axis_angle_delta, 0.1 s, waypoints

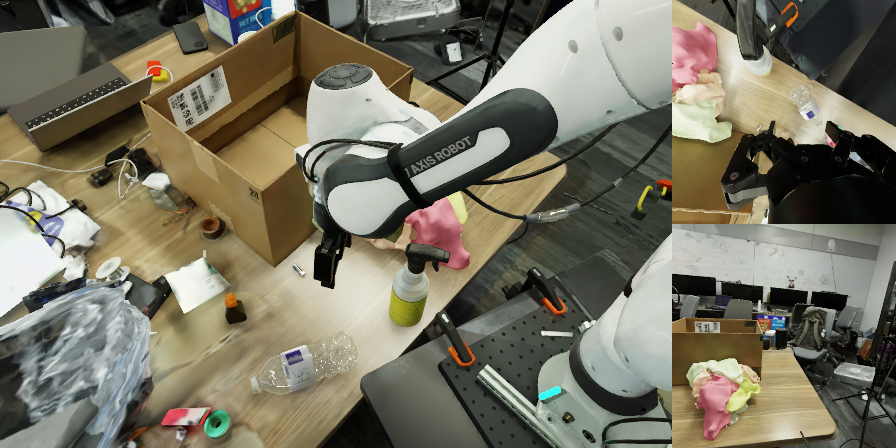R 320 306 241, -12 7 -99, -71 69 14, 84. Camera -71 504 952, 53 -27 -81, -44 -90 0

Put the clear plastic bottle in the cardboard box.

position: -3.4 7.1 -6.9; rotation: -0.05 -0.22 0.97 23.8
